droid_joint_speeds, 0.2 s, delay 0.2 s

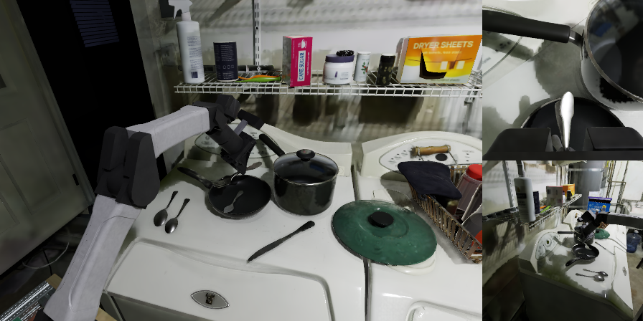R joints 1 138 134 -51 15 22, 572 -21 105, 57 -25 -79, -43 -90 -3, 5. Camera -14 -373 542, 74 44 -50, 49 -87 -5

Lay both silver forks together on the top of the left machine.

[-0.01, 0.00, 0.02, -0.01, 0.00, 0.00, 1.00]
